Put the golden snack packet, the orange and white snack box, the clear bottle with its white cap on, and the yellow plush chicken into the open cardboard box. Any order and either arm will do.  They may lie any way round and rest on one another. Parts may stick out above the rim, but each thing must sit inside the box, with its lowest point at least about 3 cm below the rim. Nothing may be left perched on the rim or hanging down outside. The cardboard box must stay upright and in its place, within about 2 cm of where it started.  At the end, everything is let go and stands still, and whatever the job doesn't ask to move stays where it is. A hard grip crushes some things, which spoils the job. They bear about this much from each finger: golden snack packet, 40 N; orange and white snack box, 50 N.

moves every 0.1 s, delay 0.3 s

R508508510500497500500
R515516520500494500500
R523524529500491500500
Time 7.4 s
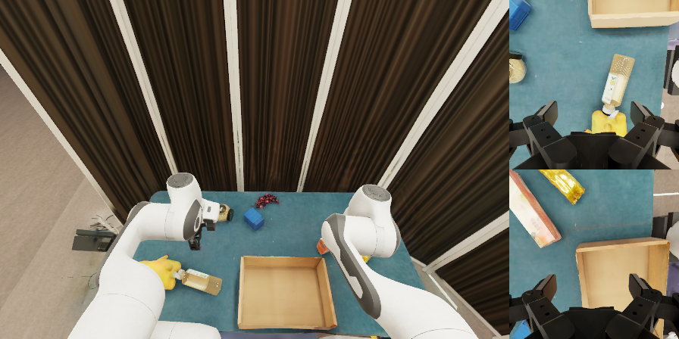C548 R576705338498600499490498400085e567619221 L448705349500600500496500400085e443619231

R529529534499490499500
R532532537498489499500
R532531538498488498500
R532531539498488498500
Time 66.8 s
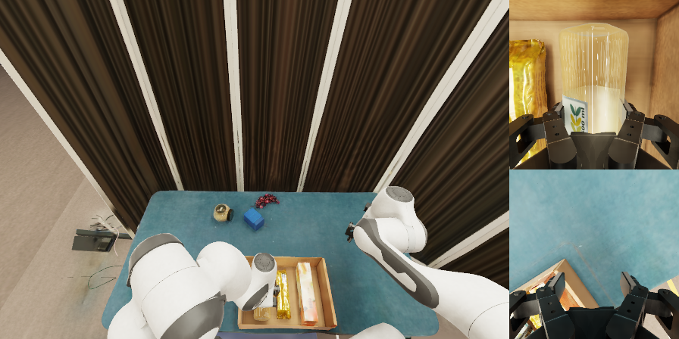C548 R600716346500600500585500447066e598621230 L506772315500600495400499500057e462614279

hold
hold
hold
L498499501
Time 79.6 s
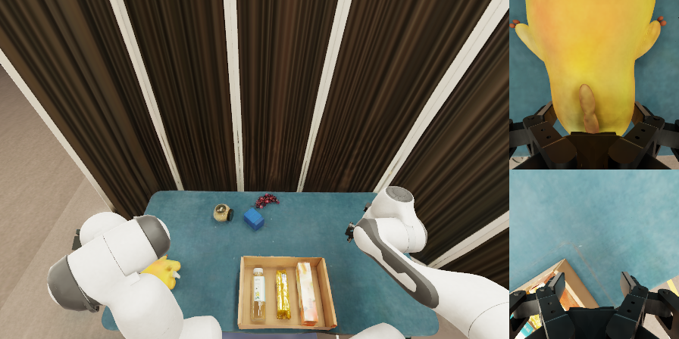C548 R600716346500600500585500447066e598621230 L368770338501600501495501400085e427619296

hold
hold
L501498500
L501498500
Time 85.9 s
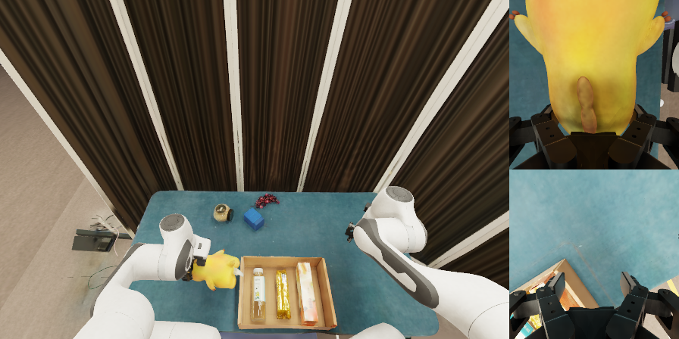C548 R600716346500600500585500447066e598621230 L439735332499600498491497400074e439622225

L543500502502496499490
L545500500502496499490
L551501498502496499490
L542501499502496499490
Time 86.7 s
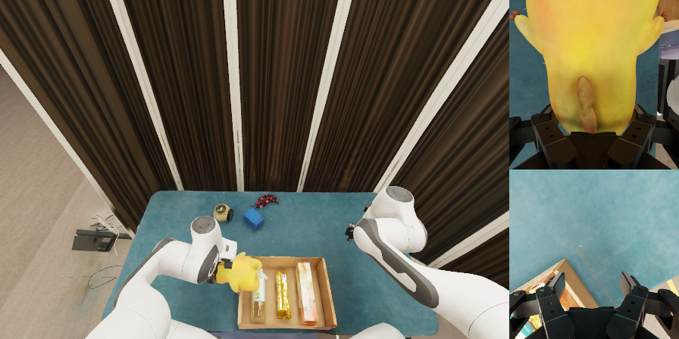C548 R600716346500600500585500447066e598621230 L462735330499600497490497401074e434622226

L542501491503496498490
L543501489502496498490
L547501486502496498490
L541501489503496498490
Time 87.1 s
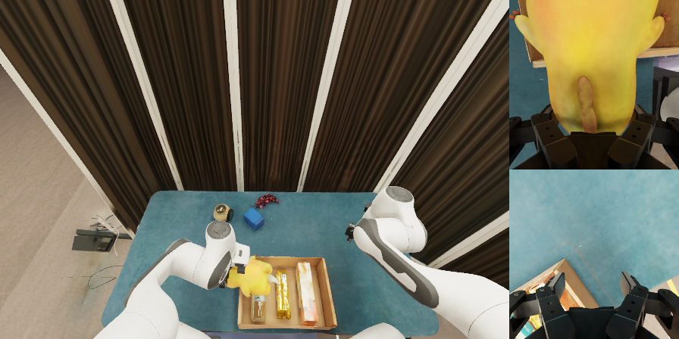C548 R600716346500600500585500447066e598621230 L472735326498600497490497400074e432622227

L539500492503496498490
L536500496503496497490
L535499499502496497490
L533499500502496497490
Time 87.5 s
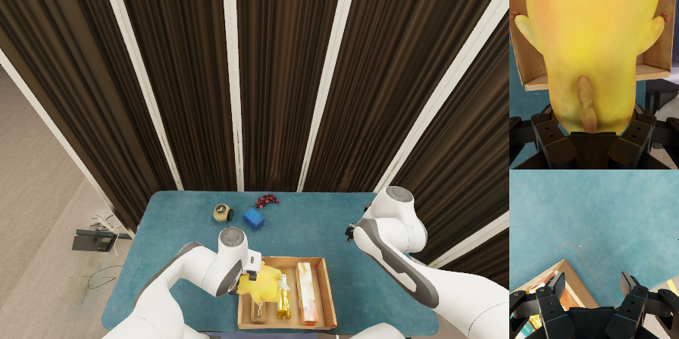C548 R600716346500600500585500447066e598621230 L482735320498600497490497401074e430622228

L531499502502496497490
L529499502502496497490
L527499502502496497490
L526499502502496498490
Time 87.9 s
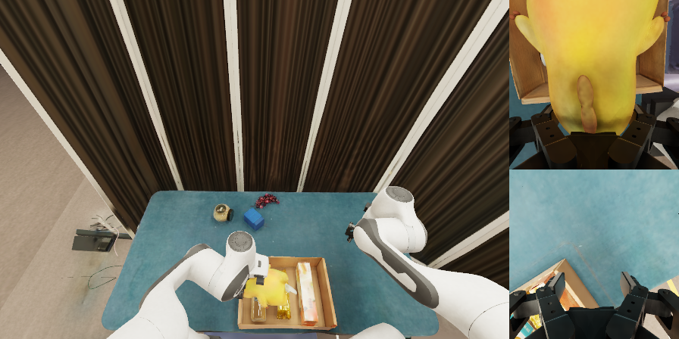C548 R600716346500600500585500447066e598621230 L487736318498600498490498400074e430621229

L526499502502496497490
L526499502502496497490
L523499503502496497490e511495507
L520499504502496497490e511496505
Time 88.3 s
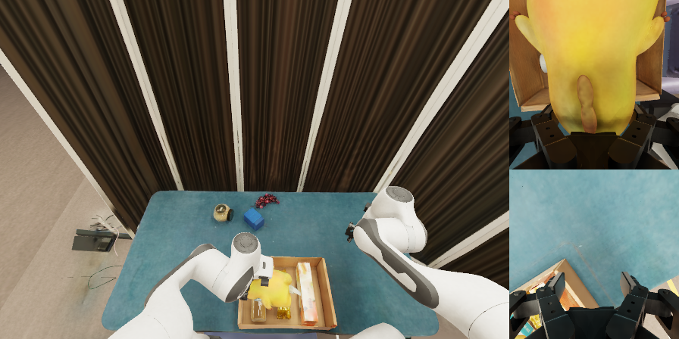C548 R600716346500600500585500447066e598621230 L491736317497600498490497400074e430620231

L517499505502496497490
L515499507503496497490
L514499508503496497490
L513499508502496497490
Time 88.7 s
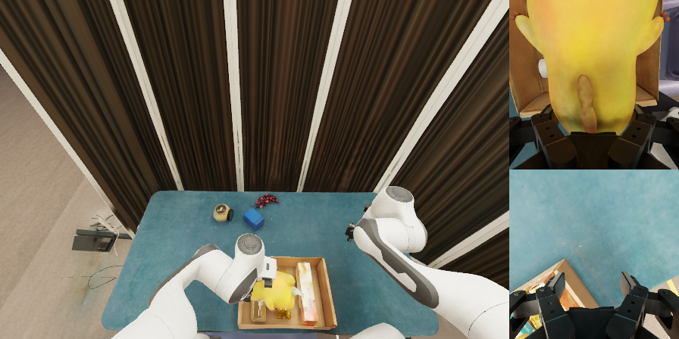C548 R600716346500600500585500447066e598621230 L494736316498600497490497401074e431620231

L511499506502496498490
L507500504
L504500502
hold
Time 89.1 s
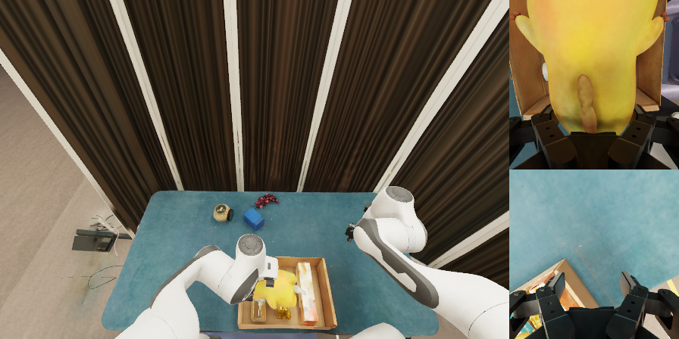C548 R600716346500600500585500447066e598621230 L495736317499600499492499400074e432619231

hold
hold
hold
L499513500
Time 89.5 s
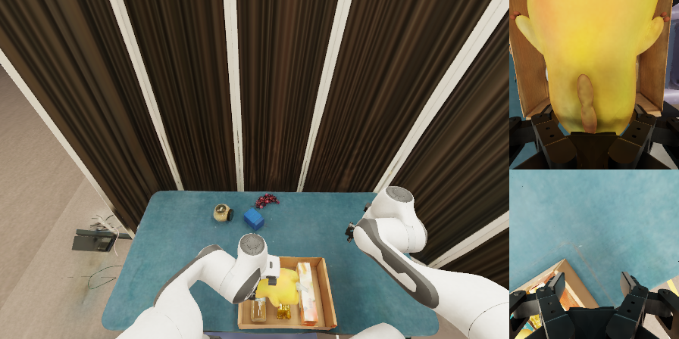C548 R600716346500600500585500447066e598621230 L497736318500600500494500400074e434619233

L499525500
L498533499
L496529498
L496527497
L497523498
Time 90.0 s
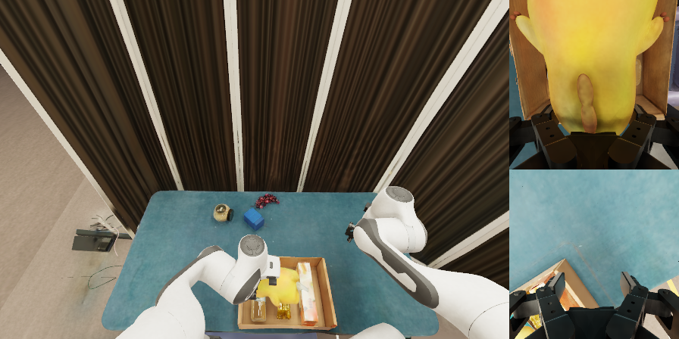C548 R600716346500600500585500447066e598621230 L498738318501600501495501400074e435618235

L497521498
L497519498
L496517498
L496515498
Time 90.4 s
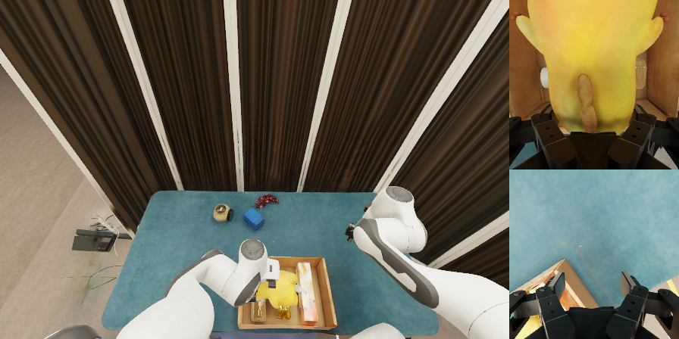C548 R600716346500600500585500447066e598621230 L498745318500600500495500400074e439615241

L496514498
L496513498
L496513498
L496510497
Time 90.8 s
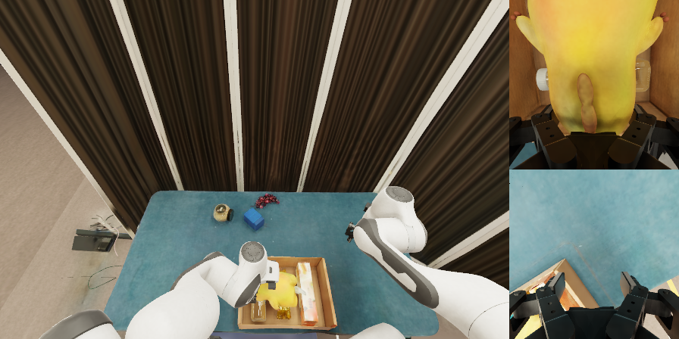C548 R600716346500600500585500447066e598621230 L498750318500600500495500400074e442614246

L496507497
L496505498
L496503498
L496502498
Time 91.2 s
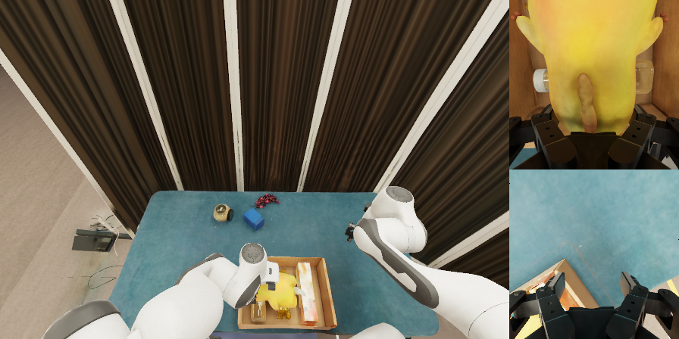C548 R600716346500600500585500447066e598621230 L498752318500600500495500400074e444613249

L497502498
L497501499
hold
hold
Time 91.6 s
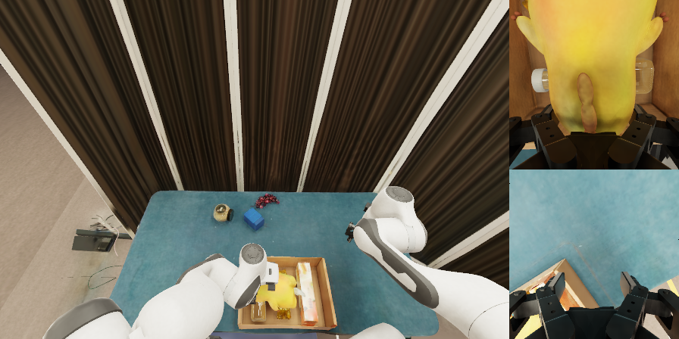C548 R600716346500600500585500447066e598621230 L497753318500600500495500400074e444613249

hold
hold
L500499500500501500514
L500499500500501500511
L500499500500501500511
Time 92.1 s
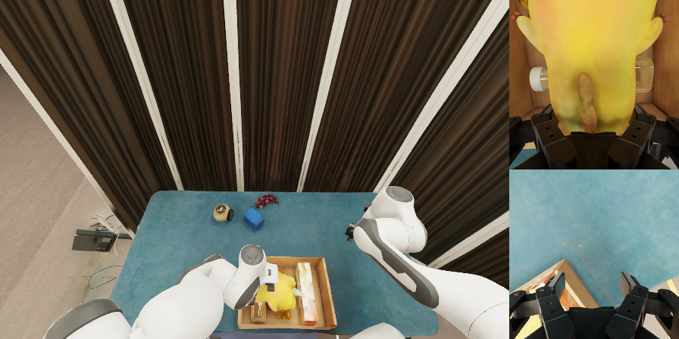C548 R600716346500600500585500447066e598621230 L497753318500600500495500400074e444613249

L500499500500501500506
hold
hold
hold
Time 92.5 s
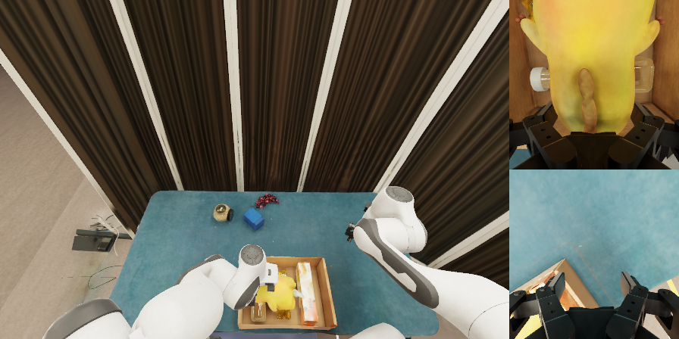C548 R600716346500600500585500447066e598621230 L497753318500600500495500400085e444613249

hold
hold
hold
hold
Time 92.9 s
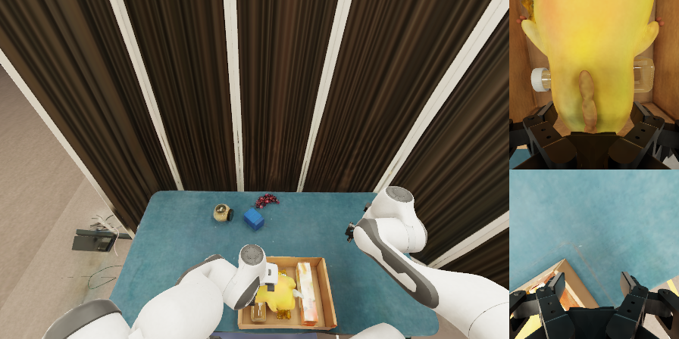C548 R600716346500600500585500447066e598621230 L497753318500600500494500400085e444613249

hold
hold
L494477500
L488454500
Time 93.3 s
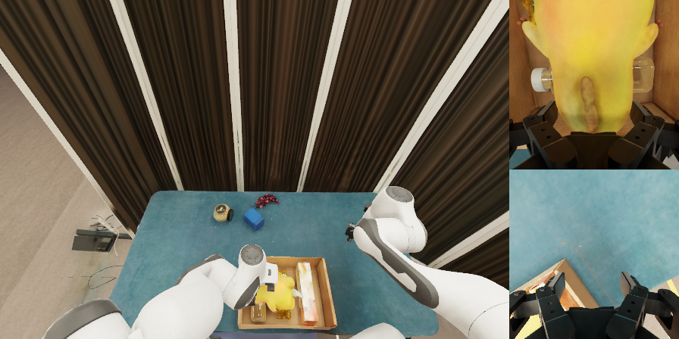C548 R600716346500600500585500447066e598621230 L497753318500600500494500400085e444613248

L482433502
L479419506
L464423510
L449432512
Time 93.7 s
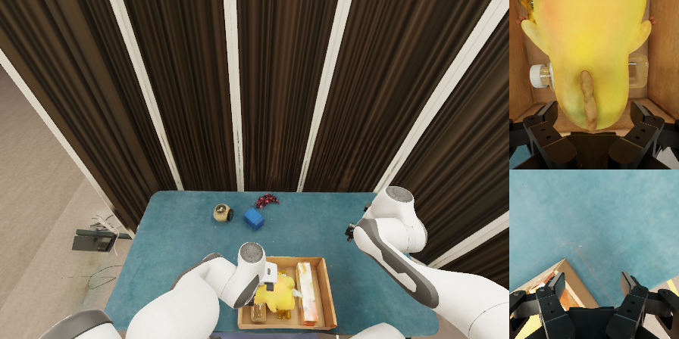C548 R600716346500600500585500447066e598621230 L495748317499600498494498400085e440615243

L444449512
L445462511
L450471510
L462480507
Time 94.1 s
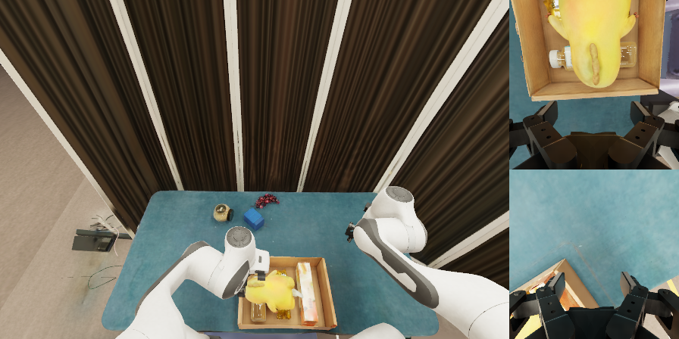C548 R600716346500600500585500447066e598621230 L489730319500600499494499400085e430624224

L467483506
L471484506
L473484506
L475485506
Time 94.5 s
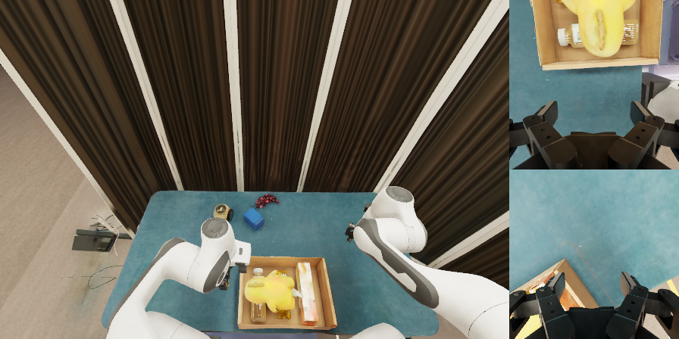C548 R600716346500600500585500447066e598621230 L474720322502600500494500400085e428632213

L478486505e509502496
L480488504e508501497
L482489504
L483489504
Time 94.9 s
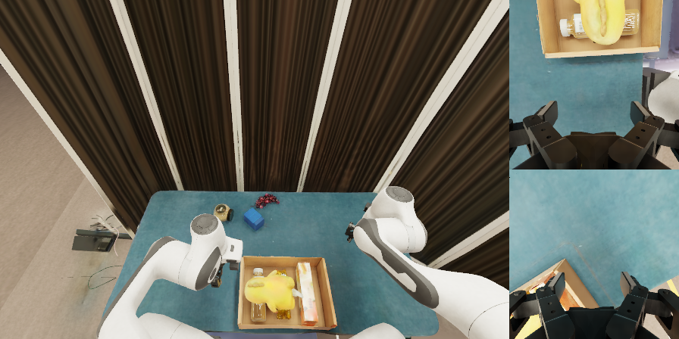C548 R600716346500600500585500447066e598621230 L468717324502600501494501400085e429634210

L484489503
L484489503
L486490503
L488492502
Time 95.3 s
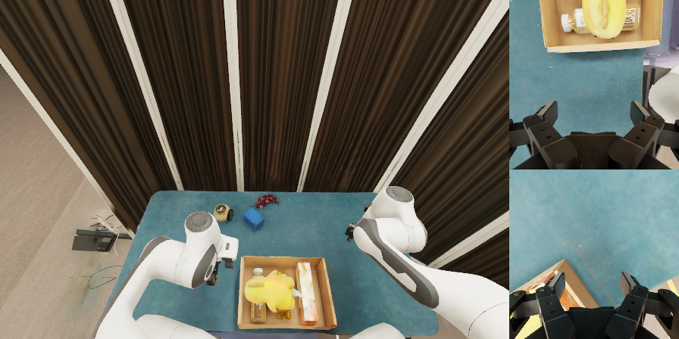C548 R600716346500600500585500447066e598621230 L465716324502600501493501400085e431635209

L490493502
L491494501
L491494501
L491494501
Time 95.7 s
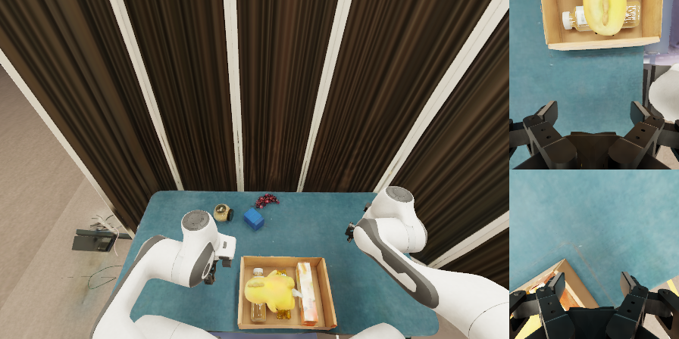C548 R600716346500600500585500447066e598621230 L463715325502600501493501400085e431635209

L493494502
L496496501
L498498501
hold
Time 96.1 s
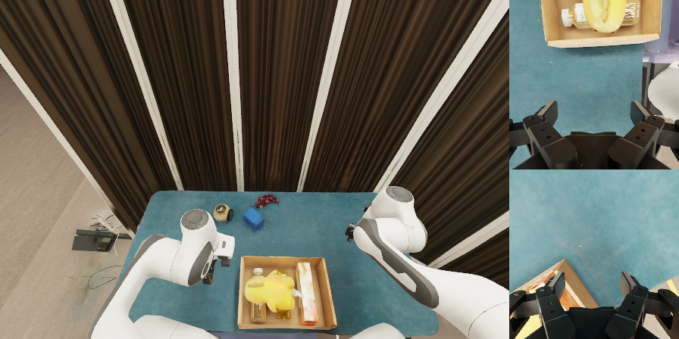C548 R600716346500600500585500447066e598621230 L461714325501600500494500400085e431635209

hold
hold
hold
hold
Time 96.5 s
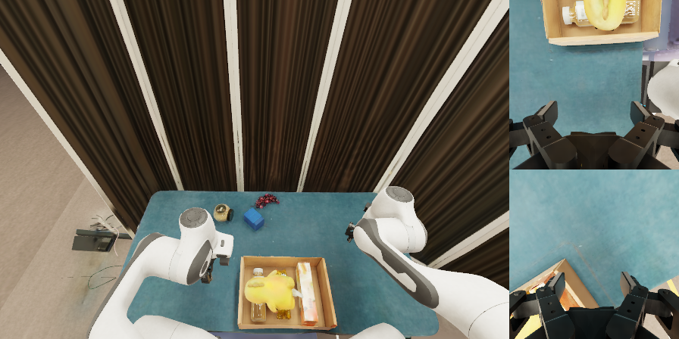C548 R600716346500600500585500447066e598621230 L460713325500600500494500400085e431635209

hold
hold
hold
hold
hold
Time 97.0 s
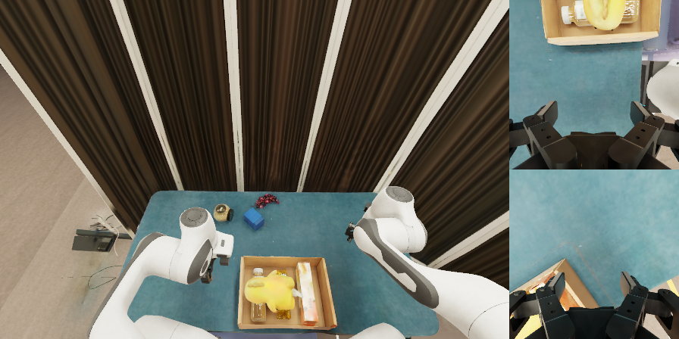C548 R600716346500600500585500447066e598621230 L460713325500600500494499400085e431635209

hold
hold
hold
hold
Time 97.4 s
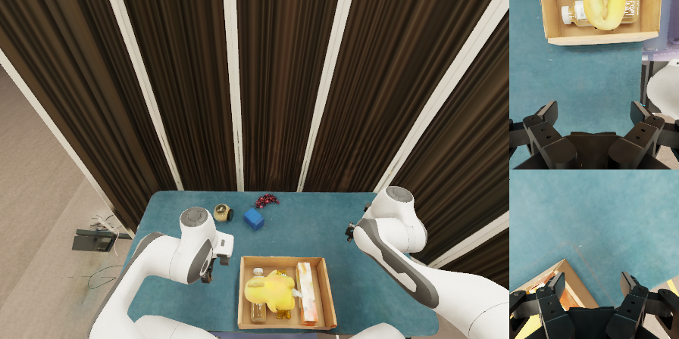C548 R600716346500600500585500447066e598621230 L460713325500600499494499400085e431635209

done
